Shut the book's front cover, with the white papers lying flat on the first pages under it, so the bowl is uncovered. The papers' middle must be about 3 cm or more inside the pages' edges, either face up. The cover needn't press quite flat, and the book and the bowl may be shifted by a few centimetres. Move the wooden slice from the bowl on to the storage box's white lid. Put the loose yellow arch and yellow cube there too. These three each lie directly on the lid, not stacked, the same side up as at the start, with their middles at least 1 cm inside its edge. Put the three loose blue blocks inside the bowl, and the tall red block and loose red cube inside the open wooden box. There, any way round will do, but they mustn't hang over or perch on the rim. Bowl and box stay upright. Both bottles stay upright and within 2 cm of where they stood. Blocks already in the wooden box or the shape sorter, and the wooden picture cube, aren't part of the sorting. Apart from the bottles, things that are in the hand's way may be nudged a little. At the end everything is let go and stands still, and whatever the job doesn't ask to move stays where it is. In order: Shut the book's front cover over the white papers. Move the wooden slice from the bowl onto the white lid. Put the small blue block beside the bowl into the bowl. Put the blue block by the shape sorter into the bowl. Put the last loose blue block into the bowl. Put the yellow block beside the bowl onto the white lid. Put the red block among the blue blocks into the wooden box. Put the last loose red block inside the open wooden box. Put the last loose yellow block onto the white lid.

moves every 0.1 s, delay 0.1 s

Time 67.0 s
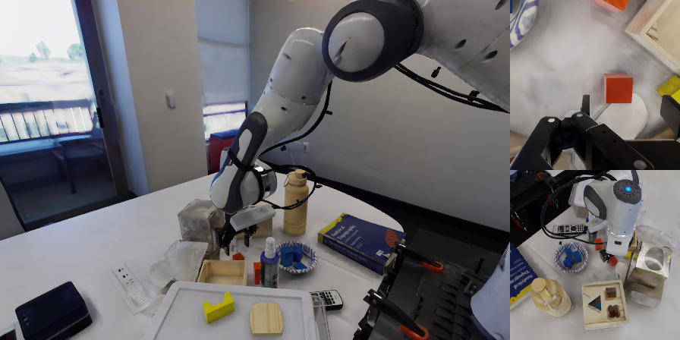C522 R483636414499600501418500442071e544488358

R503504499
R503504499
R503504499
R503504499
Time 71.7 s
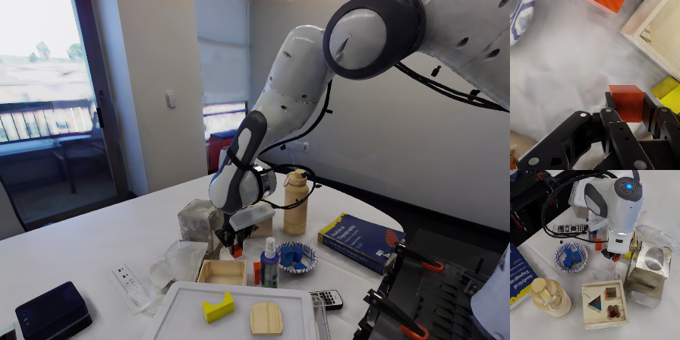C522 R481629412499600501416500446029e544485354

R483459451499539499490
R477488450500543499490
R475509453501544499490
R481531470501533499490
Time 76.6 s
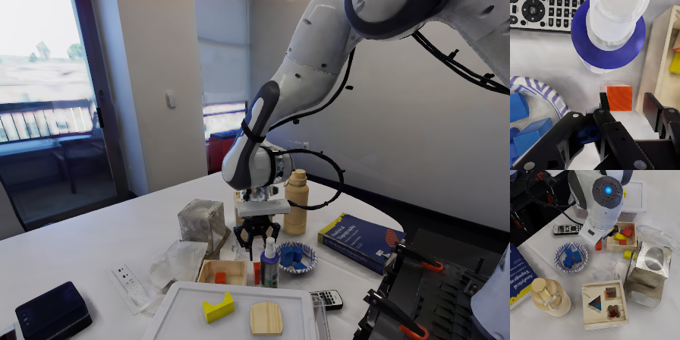C522 R500627395505596471401500483039e552475359

R501503501
R501503501
R499502501
R498501501
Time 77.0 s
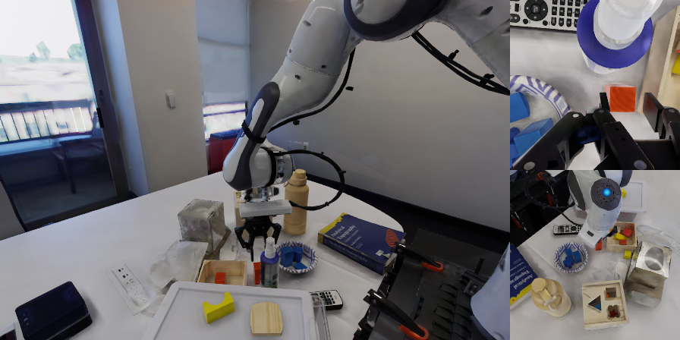C522 R501628395505595471402500482039e552475359

R497500501
R497500501
R498500501
hold
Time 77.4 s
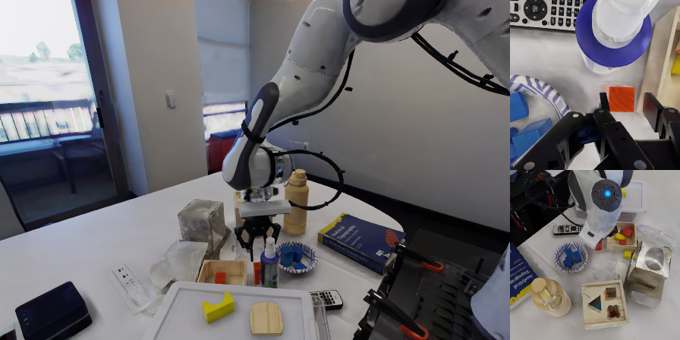C522 R501628395505595470402500482039e551476359

hold
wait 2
R497507502501502500500
R494513505501503500500
R495517504
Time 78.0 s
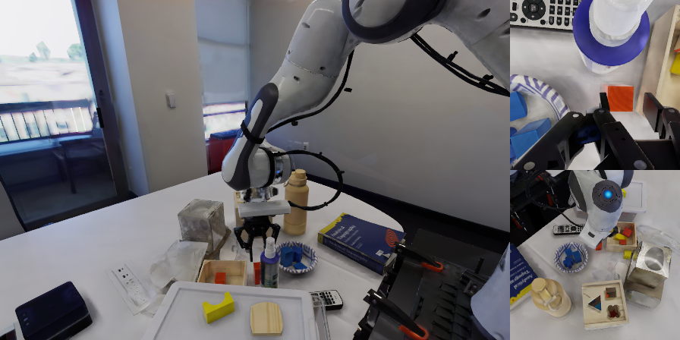C522 R500630396505595470401500483039e551478360

R496520504
R498520503
R497519503
R497516503
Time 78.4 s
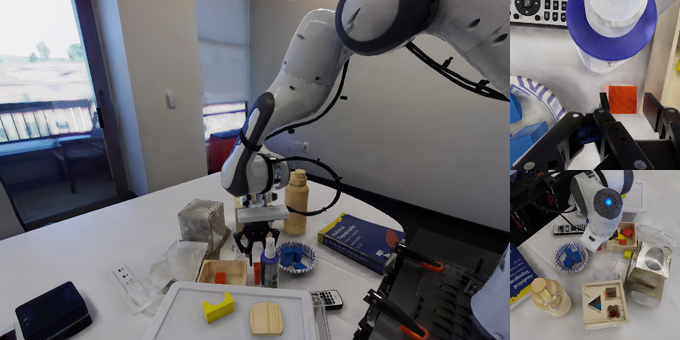C522 R500634396506595469401501483039e549481361

R497514503
R499509501
R501506500
R500503500
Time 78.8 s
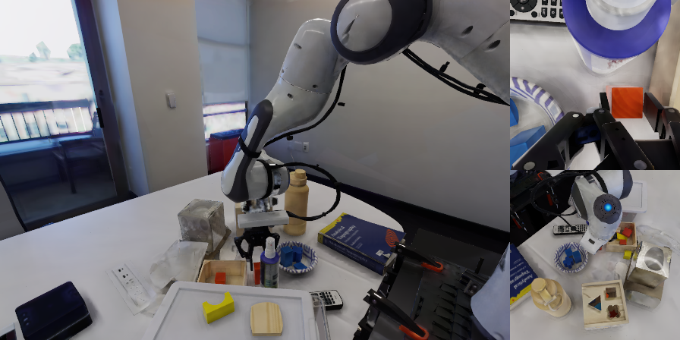C522 R501637395506595469401501484039e548483362

hold
hold
hold
hold
